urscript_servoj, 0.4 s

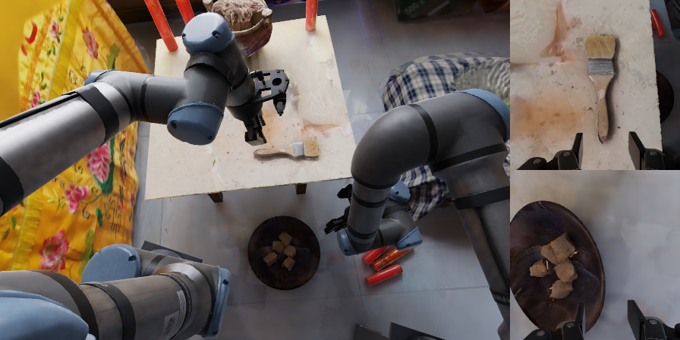R joints -59 -170 -116 12 123 -6, 329 -94 -361, -33 43 -84, 47 -69 -55, 44. L joints -85 -83 -131 -53 79 76, 403 158 118, 6 -18 -98, -95 -32 0, 48. Camera 65 -1 740, 35 21 -91, 30 -95 -10
servoj([-1.0332, -2.9669, -2.0325, 0.2128, 2.1496, -0.0974]) # right
rq_move(126) # right
servoj([-1.4782, -1.4525, -2.2803, -0.9298, 1.3875, 1.3205]) # left
rq_move(115) # left

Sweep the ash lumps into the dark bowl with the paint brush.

halt
